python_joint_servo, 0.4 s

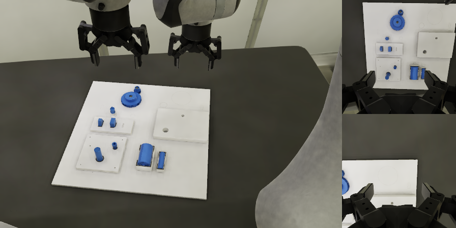R joints 11 14 -2 -127 1 140 -22, 543 -168 125, -1 1 -100, -27 -96 -1, 83. L joints -18 -11 -8 -137 0 128 -58, 426 38 253, 3 1 -100, -24 -97 -2, 84. Camera -151 5 702, 67 -10 -74, -15 -99 0
right.servo_j([0.188, 0.240, -0.037, -2.216, 0.025, 2.452, -0.387])
right.gripper.move(0.083)
left.servo_j([-0.319, -0.187, -0.146, -2.385, 0.000, 2.225, -1.013])
left.gripper.move(0.084)

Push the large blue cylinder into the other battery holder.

left.servo_j([-0.325, -0.203, -0.138, -2.374, -0.039, 2.172, -0.962])
left.gripper.move(0.085)
